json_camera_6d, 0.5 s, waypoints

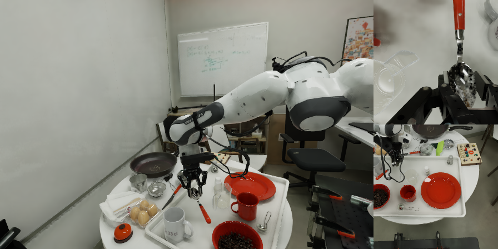R 37 302 782, 14 98 -11, -96 12 -24, 39. Camera 595, -5 -97 -26
{"arm": {"position": [0.037, 0.302, 0.782], "rotation": [0.220, -0.140, -0.965, -0.965, 0.116, -0.237], "gripper": 0.039}}

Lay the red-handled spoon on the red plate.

{"arm": {"position": [0.137, 0.231, 0.855], "rotation": [0.056, -0.162, -0.985, -0.998, -0.029, -0.052], "gripper": 0.000}}
